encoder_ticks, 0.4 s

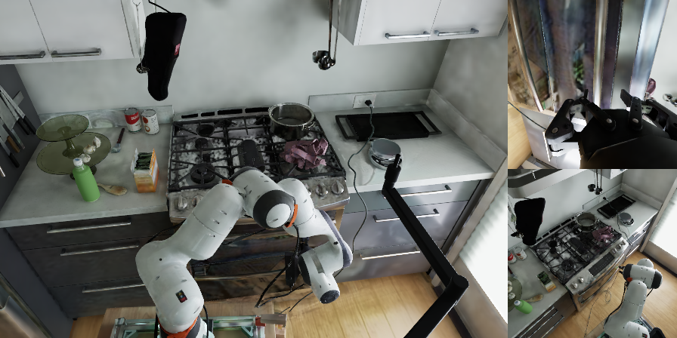R joints -55 48 -14 -118 103 100 -73, 403 -419 -116, 94 17 -30, 29 6 95, 75. Camera -508 -210 1044, 76 -2 -65, -2 -100 0
1425,2590,1894,701,3220,3186,1214,75

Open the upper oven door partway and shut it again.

done
